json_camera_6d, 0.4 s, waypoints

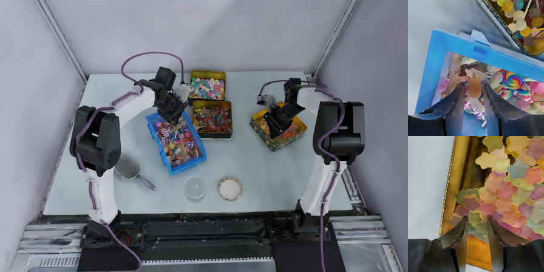R 285 -8 974, -34 41 85, 68 -52 52, 22. L -119 -61 947, 31 20 93, 73 58 -36, 20. Camera 859, 1 -53 -85
{"right": {"position": [0.285, -0.008, 0.974], "rotation": [-0.649, -0.754, 0.101, 0.681, -0.516, 0.519], "gripper": 0.022}, "left": {"position": [-0.119, -0.061, 0.947], "rotation": [0.612, -0.790, -0.029, 0.730, 0.579, -0.365], "gripper": 0.020}}

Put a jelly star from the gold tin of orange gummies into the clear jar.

{"right": {"position": [0.281, 0.000, 0.980], "rotation": [-0.653, -0.747, 0.126, 0.674, -0.497, 0.547], "gripper": 0.000}, "left": {"position": [-0.121, -0.056, 0.951], "rotation": [0.611, -0.791, -0.006, 0.736, 0.571, -0.364], "gripper": 0.000}}
